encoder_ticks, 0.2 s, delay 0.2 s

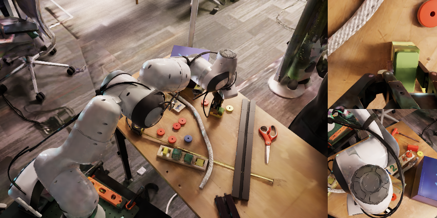R joints -10 44 -4 -81 2 125 68, 714 -158 34, 0 0 -100, 99 14 0, 32. Camera -150 -483 1135, 51 37 -78, 59 -81 0
1939,2549,2006,1131,2074,3475,2821,32

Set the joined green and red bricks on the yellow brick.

1939,2549,2007,1127,2074,3477,2821,5
